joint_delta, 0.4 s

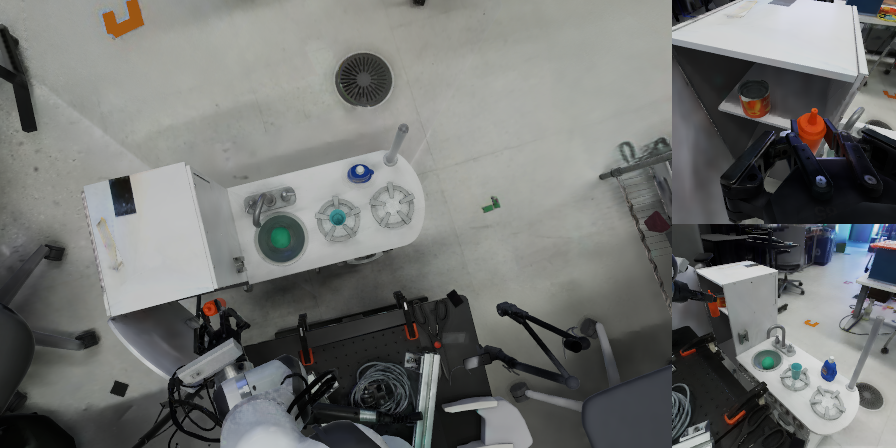R joints 18 30 25 -143 -150 124 -22, 438 342 325, 82 27 -50, 35 -94 6, 35. Camera 497 21 1503, 7 -1 -100, -19 -98 -1

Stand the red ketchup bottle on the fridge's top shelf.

R500524490546467522480465
